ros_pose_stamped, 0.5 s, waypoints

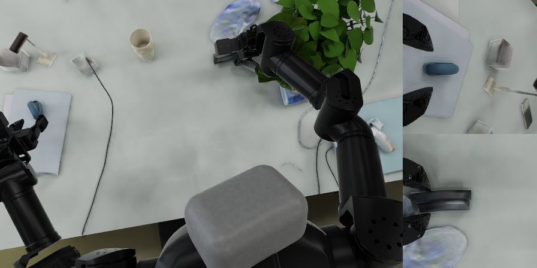R 627 -161 20, 26 18 -95, 96 3 27, 39. L 496 582 71, 71 6 -70, 9 -100 1, 61. Camera 156 48 1130, 17 -3 -98, -18 -98 0
right_pose: {position: {x: 0.6269, y: -0.1610, z: 0.0203}, orientation: {x: 0.678, y: 0.718, z: 0.157, w: 0.033}}
right_gripper: {position: 0.0391}
left_pose: {position: {x: 0.4959, y: 0.5816, z: 0.0707}, orientation: {x: -0.922, y: -0.041, z: -0.385, w: 0.014}}
left_gripper: {position: 0.0606}

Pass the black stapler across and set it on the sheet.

right_pose: {position: {x: 0.5945, y: -0.1213, z: 0.0750}, orientation: {x: 0.669, y: 0.724, z: 0.169, w: 0.019}}
right_gripper: {position: 0.0000}
left_pose: {position: {x: 0.4959, y: 0.5814, z: 0.0706}, orientation: {x: -0.922, y: -0.041, z: -0.385, w: 0.014}}
left_gripper: {position: 0.0609}
